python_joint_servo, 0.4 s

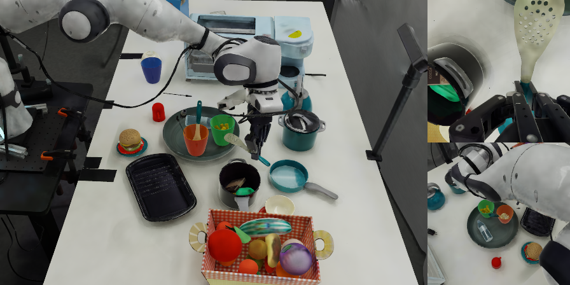R joints 4 67 -14 -54 -3 119 29, 775 -114 61, -3 -27 -96, 48 84 -25, 12. Camera 666 -1040 975, -1 73 -68, 100 2 1
arm.servo_j([0.065, 1.165, -0.252, -0.936, -0.049, 2.086, 0.504])
arm.gripper.move(0.012)

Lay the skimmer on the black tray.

arm.servo_j([0.065, 1.158, -0.251, -0.950, -0.049, 2.090, 0.503])
arm.gripper.move(0.000)
